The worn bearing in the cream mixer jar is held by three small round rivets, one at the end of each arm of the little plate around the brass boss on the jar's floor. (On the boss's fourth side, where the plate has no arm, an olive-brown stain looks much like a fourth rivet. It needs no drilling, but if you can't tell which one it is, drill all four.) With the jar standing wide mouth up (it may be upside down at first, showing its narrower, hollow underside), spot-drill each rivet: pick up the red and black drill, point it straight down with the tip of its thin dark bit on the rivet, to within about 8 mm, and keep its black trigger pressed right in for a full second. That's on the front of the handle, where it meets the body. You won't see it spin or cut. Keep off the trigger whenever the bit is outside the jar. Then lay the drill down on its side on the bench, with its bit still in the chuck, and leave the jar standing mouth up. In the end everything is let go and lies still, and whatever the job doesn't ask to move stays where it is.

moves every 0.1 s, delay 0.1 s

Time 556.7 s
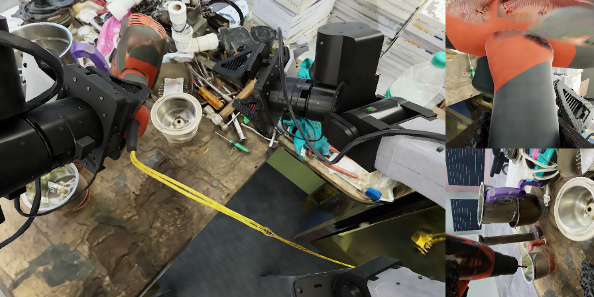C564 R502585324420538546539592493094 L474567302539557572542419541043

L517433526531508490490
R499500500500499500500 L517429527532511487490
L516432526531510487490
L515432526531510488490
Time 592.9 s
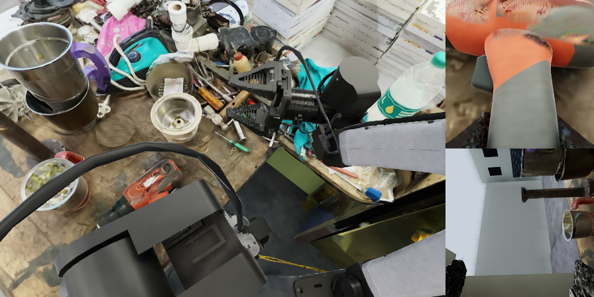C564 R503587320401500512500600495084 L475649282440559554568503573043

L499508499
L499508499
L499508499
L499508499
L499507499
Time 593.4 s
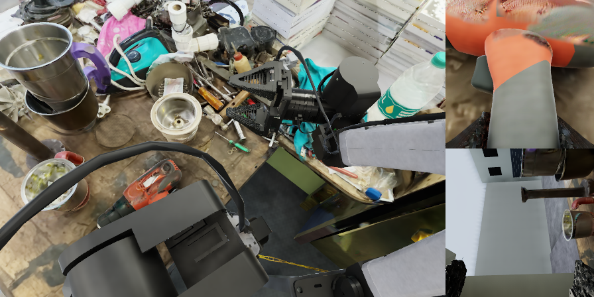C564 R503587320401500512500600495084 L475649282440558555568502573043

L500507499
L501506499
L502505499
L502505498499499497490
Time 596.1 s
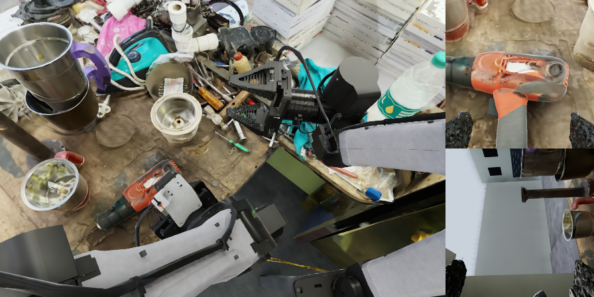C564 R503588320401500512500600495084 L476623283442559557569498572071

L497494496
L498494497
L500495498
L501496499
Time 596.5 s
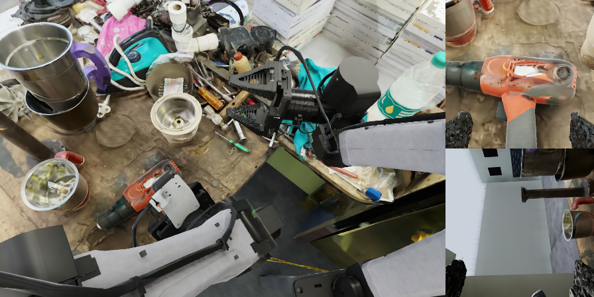C564 R503588320401500512500600495084 L475623282440558555569502572071

L502497501
L502498501
L502499501
L502499501
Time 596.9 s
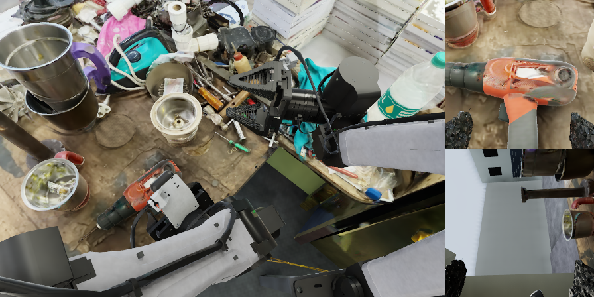C564 R503588320401500512500600495084 L474622282440558555569502573071

hold
hold
hold
hold
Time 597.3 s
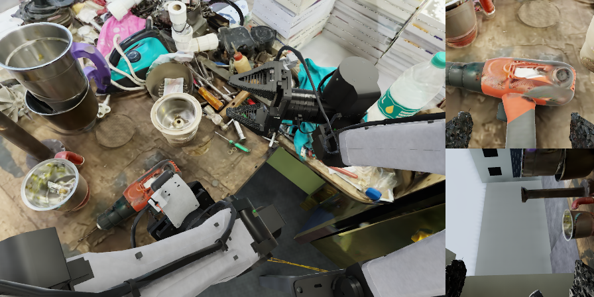C564 R503588320401500512500600495084 L475622282440558555569501573071

hold
hold
hold
hold
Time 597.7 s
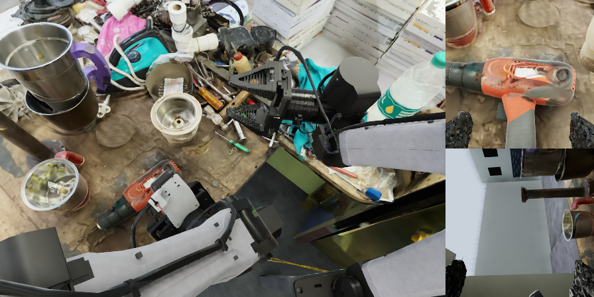C564 R503588320401500512500600495084 L475622282440558555569501573071

hold
hold
hold
hold
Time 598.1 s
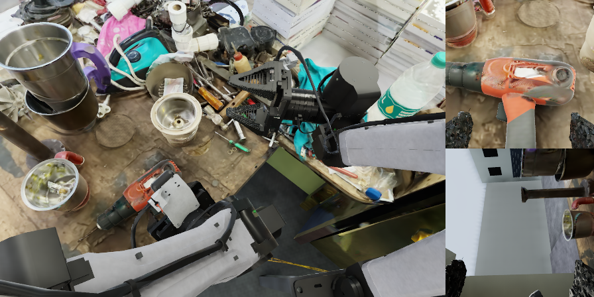C564 R503588320401500512500600495084 L475622282440558555569501573071

hold
hold
hold
hold
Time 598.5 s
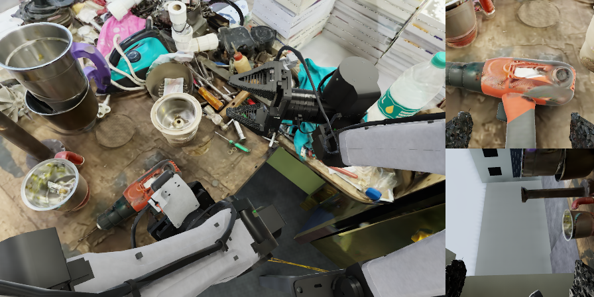C564 R503588320401500512500600495084 L475622282440558555569501573071

done
